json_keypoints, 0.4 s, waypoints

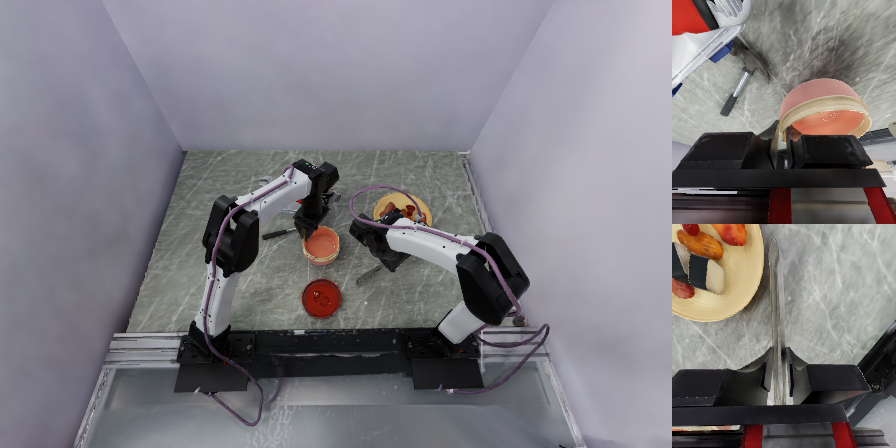R 233 -192 63, 31 -51 -80, -85 -53 1, 19. L 312 72 72, -1 1 -100, -55 -84 0, 9. Camera -122 8 857, 52 -3 -85, -2 -100 2
{"right": {"points": [196.3, -131.0, 159.5, 249.8, -181.7, 62.8, 216.7, -202.5, 63.3]}, "left": {"points": [313.1, 71.6, 191.9, 303.7, 60.3, 71.9, 319.8, 84.7, 71.9]}}

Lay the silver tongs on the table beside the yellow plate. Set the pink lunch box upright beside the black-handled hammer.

{"right": {"points": [194.5, -132.2, 123.6, 244.4, -184.7, 26.6, 217.3, -201.9, 27.2]}, "left": {"points": [311.8, 72.2, 160.6, 304.2, 63.9, 40.6, 316.4, 82.6, 40.7]}}
